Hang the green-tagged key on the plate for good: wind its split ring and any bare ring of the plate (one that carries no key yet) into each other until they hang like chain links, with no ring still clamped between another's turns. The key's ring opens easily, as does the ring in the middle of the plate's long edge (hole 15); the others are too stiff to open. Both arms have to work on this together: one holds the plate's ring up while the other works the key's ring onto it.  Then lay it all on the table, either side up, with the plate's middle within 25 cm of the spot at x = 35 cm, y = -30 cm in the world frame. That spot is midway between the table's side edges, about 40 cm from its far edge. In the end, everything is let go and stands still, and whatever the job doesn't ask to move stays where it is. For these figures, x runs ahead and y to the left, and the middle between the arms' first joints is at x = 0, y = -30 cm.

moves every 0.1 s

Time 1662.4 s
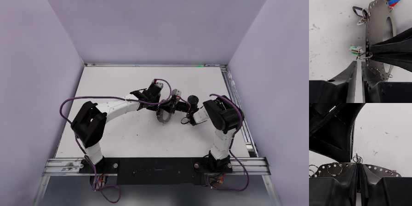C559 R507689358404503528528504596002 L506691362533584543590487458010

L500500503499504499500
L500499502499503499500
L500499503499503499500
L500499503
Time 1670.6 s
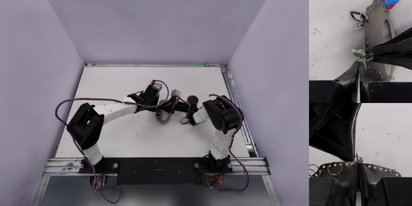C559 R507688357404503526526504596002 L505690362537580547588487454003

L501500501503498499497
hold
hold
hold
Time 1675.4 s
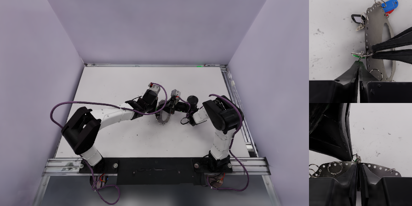C559 R506688356403503526526504596002 L505690361538573556589488456003

L502500501
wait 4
L501499499
L501499498
L500499497
L500499496
L500499496
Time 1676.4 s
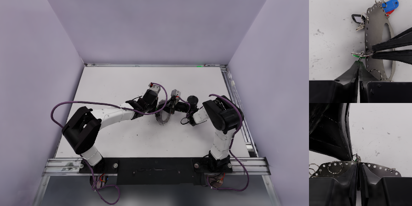C559 R507689357404503527527504596002 L505690361537573557589488456003

L500499496
L500499497
L500499497
L500499497
L500499497
L500499497
L499499497
L499499497
L500499497
L500499497
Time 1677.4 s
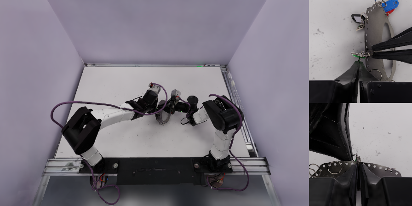C559 R506689356404503526526504596002 L505690361537573557589488456003

L500499498
hold
hold
hold
L501499499500500500514
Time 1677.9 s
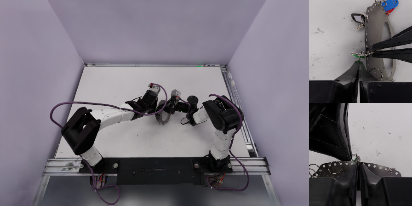C559 R507689356403503526526504596002 L504690361538573557589488456003

L501499500500500499506
hold
R495497493501496500499 L493504508500497501500
R491496487501492501499 L488508512501495503500
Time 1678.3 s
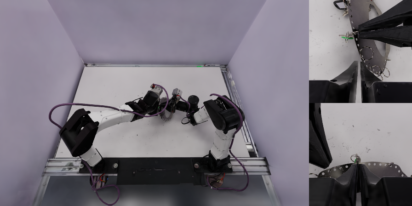C559 R509690361406505534534504594002 L508688357543572554586484451007

R491495487501492501499 L489508512501495504500
R493495488501493501499 L490508511501495504500
R493495490501494501499 L492508509501496503506
R495495492501495501499 L494507506501497503506
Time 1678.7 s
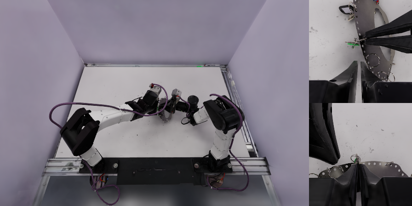C559 R508690359405505531531504595002 L506689359540573555588486454010

R497495495501497501499 L497503504501498501505
R499495498 L499500502
R500496500
R500497501
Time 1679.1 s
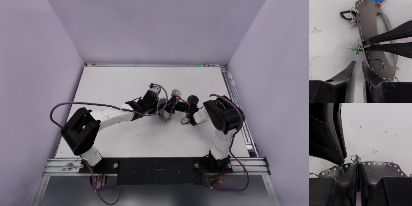C559 R507689358404504528528504596002 L505690360539573556589487455012

R500498501
hold
hold
hold
hold
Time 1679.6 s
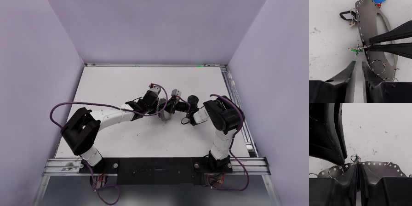C559 R507689358404504528528503596002 L505690360539573556589487455012

hold
hold
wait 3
L500500500496502502500
L500500501492504504500
